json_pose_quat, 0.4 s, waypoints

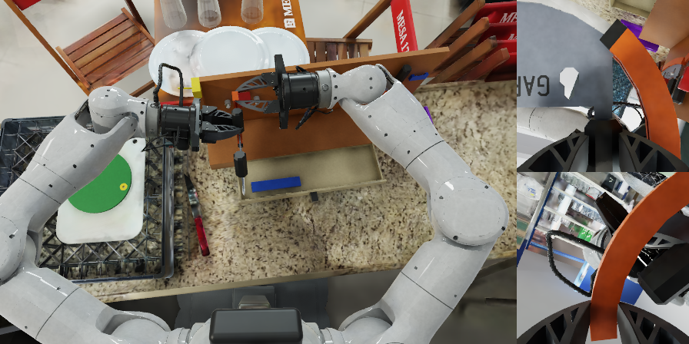R 485 31 389, -9 100 -1, -89 -9 -44, 17. L 450 41 319, 1 -98 -21, 93 9 -36, 24. Camera 137 4 974, 30 -1 -95, 0 -100 1
{"right": {"position": [0.485, 0.031, 0.389], "rotation": [0.577, -0.621, 0.349, 0.399], "gripper": 0.017}, "left": {"position": [0.450, 0.041, 0.319], "rotation": [0.358, 0.434, 0.644, -0.519], "gripper": 0.024}}

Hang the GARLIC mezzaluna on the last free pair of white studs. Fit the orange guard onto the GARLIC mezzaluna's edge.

{"right": {"position": [0.488, 0.032, 0.379], "rotation": [0.558, -0.605, 0.378, 0.425], "gripper": 0.000}, "left": {"rotation": [0.358, 0.433, 0.645, -0.518], "gripper": 0.000}}
